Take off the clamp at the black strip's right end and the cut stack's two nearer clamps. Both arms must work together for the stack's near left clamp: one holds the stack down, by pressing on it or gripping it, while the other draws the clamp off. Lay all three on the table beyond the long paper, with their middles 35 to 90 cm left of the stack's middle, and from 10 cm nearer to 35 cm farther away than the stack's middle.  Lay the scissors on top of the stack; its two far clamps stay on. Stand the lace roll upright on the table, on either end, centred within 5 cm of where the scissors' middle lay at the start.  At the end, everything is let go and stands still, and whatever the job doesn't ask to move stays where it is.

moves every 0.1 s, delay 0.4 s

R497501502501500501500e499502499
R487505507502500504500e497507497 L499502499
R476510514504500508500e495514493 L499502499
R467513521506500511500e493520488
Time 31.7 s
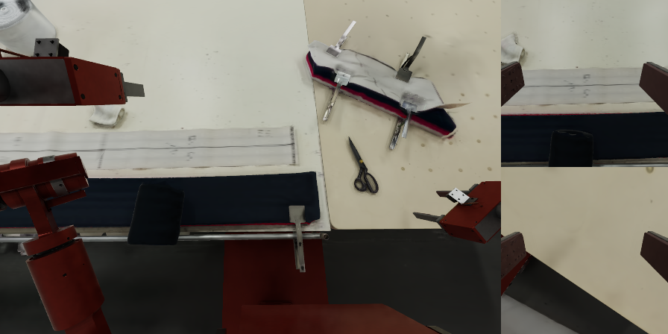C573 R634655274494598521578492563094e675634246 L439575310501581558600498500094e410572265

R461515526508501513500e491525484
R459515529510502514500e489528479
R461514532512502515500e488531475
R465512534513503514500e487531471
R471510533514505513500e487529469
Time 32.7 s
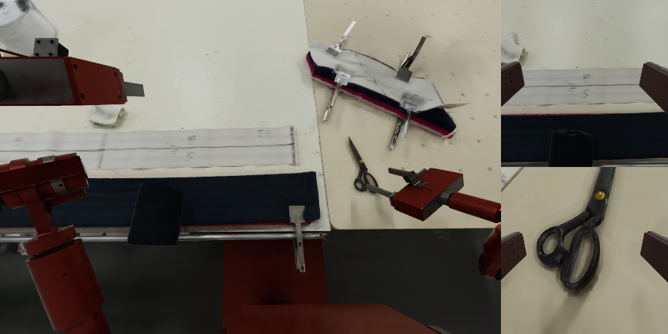C573 R606665298463578550583503556094e668653229 L439575310501581558600499500094e410572265

R502502510507504502500e493509481
R501501505504502501500e496505489
Re498502496
hold
hold
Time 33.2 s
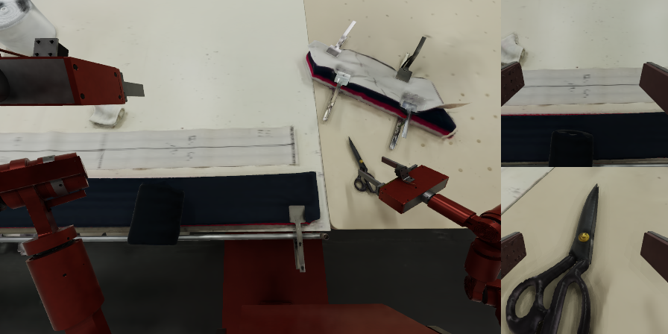C573 R604667309463562570589501547094e663662214 L439575310501581558600499500094e410572265

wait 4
R496508505e499501500
R488524513e497502498
R486528513e496503498
R493514506e498501499
R498502502
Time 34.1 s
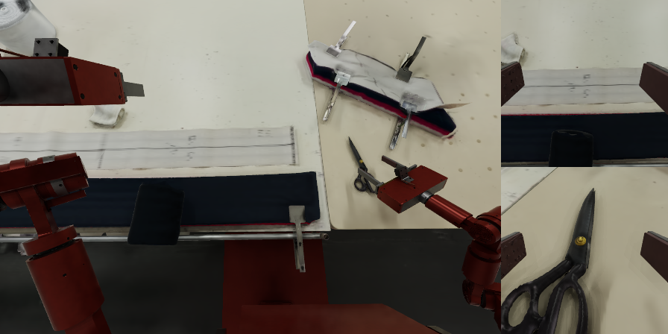C573 R604668311463559572589500545094e662664212 L439575310501581558600499500094e410572265

R500500500
hold
hold
R500501501
R500502500
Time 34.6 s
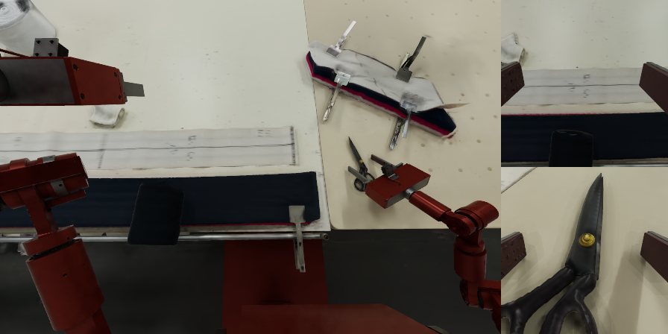C573 R600675314463560571589500546094e661664211 L439575310501581558600499500094e410572265

R500502500
R500503500
R500503500
R500503500
R500503500
R500503500
R500503500
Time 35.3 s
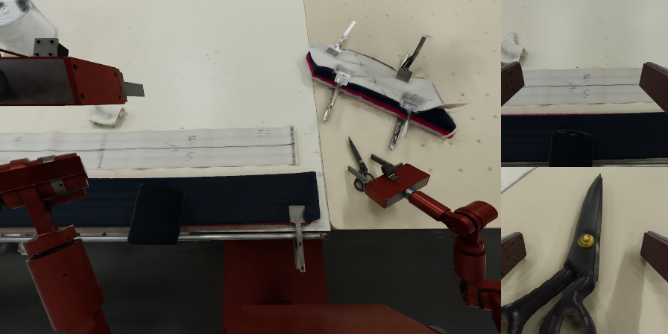C573 R600676314463559572589500545094e661664211 L439575310501581558600499500094e410572265

R500500500
R500500500
hold
R500500499
hold
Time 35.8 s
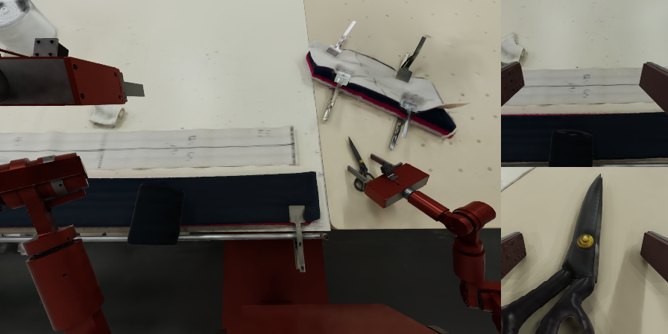C573 R600676315463558572589499546094e661664210 L439575310501581558600499500094e410572265

hold
hold
R500500499500500500460
R500499499500500500460
R500499500500500500460
R500500500500500500460
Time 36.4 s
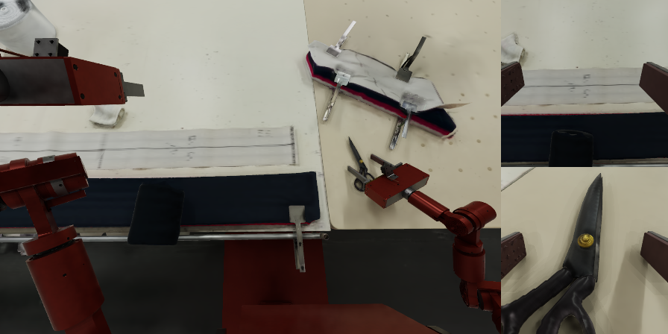C573 R600676315463559572589499546094e661664210 L439575310501581558600499500094e410572265

R500500500500500500460
R500500500500500500469
R500500500500500500472
R500500500500500500472
R501500500500500500472
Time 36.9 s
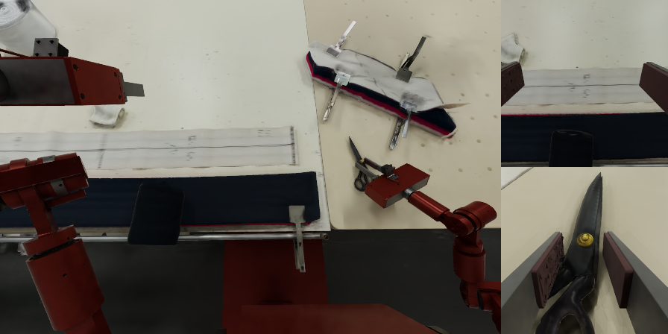C573 R601676315464559572589499545030e661664210 L439575310501581558600499500094e410572265

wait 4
R504481514
R508463527500501500490
R509453534
R509453534501502500474
R509453533501502500475
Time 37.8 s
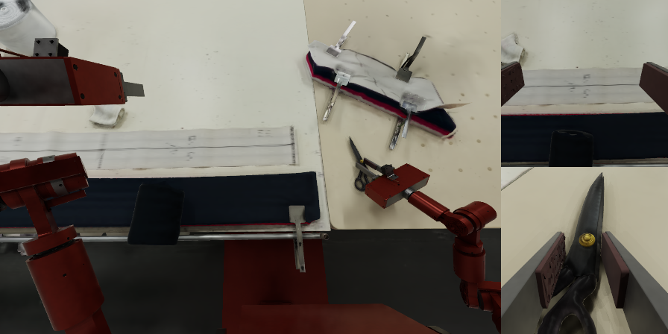C573 R601676315463560571589500546028e661664213 L439575310501581558600499500094e410572265

R509453533501501500475
R505471519501501500475
R501490505
hold
hold
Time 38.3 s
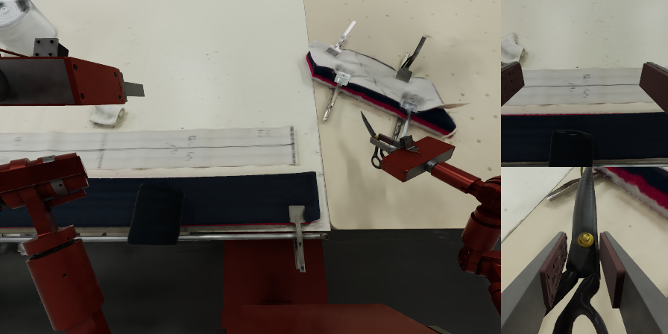C573 R606652333466560572590500543025e659655235 L439575310501581558600499500094e410572265

hold
hold
R501499503e500500501
R504497511501501501490e499498503
R507495521502502502490e497497506
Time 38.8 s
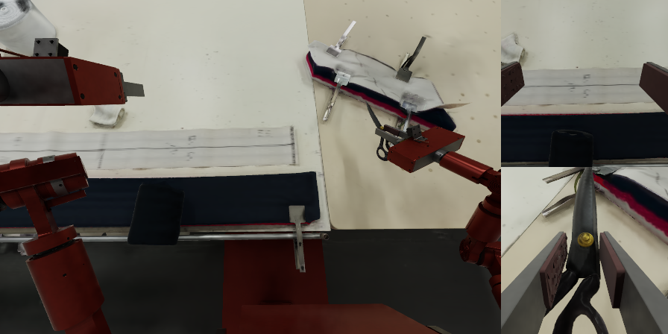C573 R606650334467560573591499542025e658652241 L439575310501581558600499500094e410572265

R511493530502503503490e494495509
R514492537502503503490e492493513
R517492543503504503490e492491515
R520493547503505504490e491490516
R522495549503506503490e489488517
R522498550503506503490e488486518
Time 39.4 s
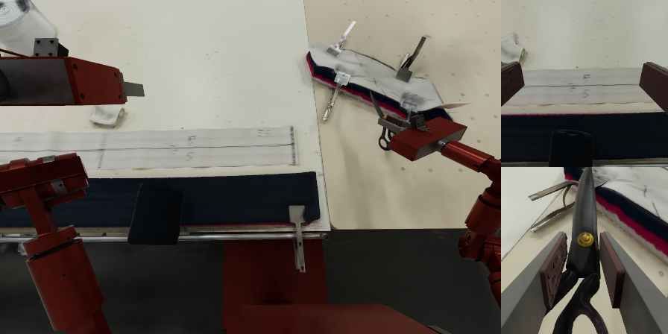C573 R611647347467557575592502539025e655650244 L439575310501581558600499500094e410572265

R522502548503505502490e488485518
R521506545502505501490e488484518
R518510542501505501490e488483518
R514513537500504500490e488482517
R511515532500504499490e488482516
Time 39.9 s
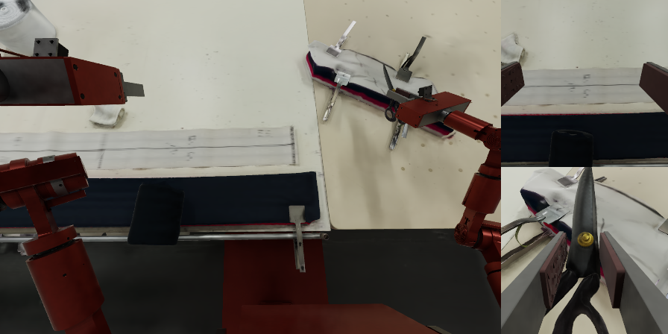C573 R623646373472551581595504530025e650643253 L439575310501581558600499500094e410572265

R507517527500503498490e489483514
R503518522499502498490e489484513
R501517517499501498490e490484511
R498514513499501498490e492487509
R497512510499501498490e494488508
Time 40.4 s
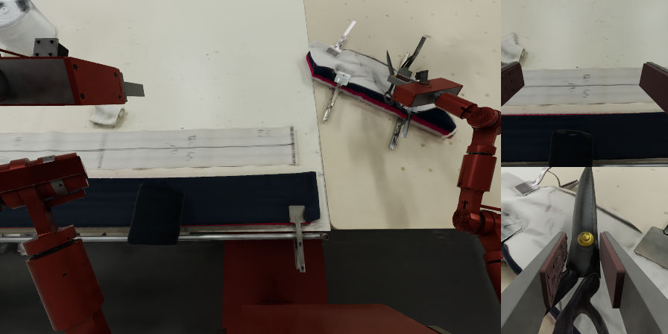C573 R630654391479551583597503522025e644635261 L439575310501581558600499500094e410572265

R497509507e495491506
R498505503499500499490e497495503
R499502501e499497501
hold
hold
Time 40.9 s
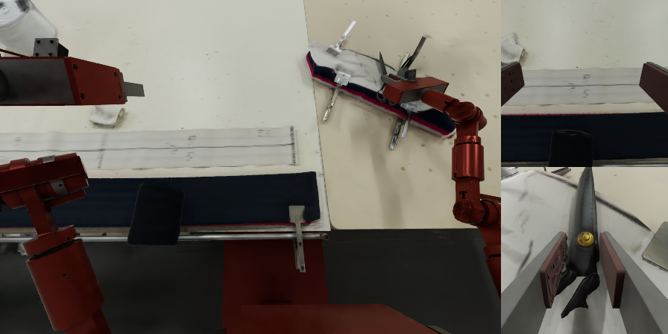C573 R629662398482553583598500521026e640629266 L439575310501581558600499500094e410572265

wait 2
R500501500
R500502500
R500503500
R500503500
R500503500
R500503500
